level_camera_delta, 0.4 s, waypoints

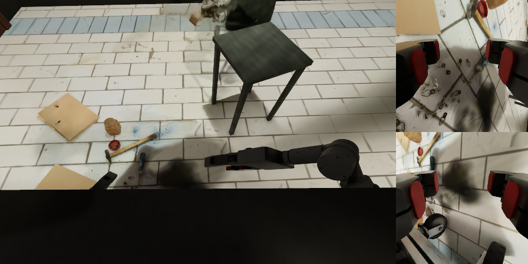R 90 777 291, -61 76 21, 79 61 8, 106. L -427 904 231, 10 66 75, 45 -70 55, 106. Base. Camera 968, 0 86 51, 100 0 0

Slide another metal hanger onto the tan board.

R500500500500500500500 L490502501500500501500 B500500500
